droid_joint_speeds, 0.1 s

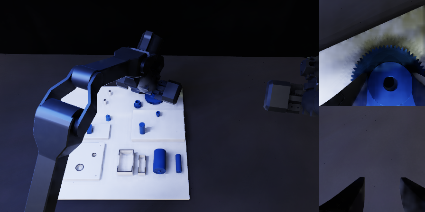R joints -8 67 57 -36 1 1, 332 -301 212, 69 -11 -71, -16 -99 0, 27. L joints -22 134 105 -33 0 0, 518 38 31, 43 -18 -88, -38 -92 0, 30. Camera -117 2 705, 65 2 -76, 2 -100 0

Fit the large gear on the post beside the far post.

[0.00, 0.00, 0.00, 0.00, 0.00, 0.00, 0.67, 0.05, -0.23, 0.06, -0.30, -0.02, 0.00, 0.73]
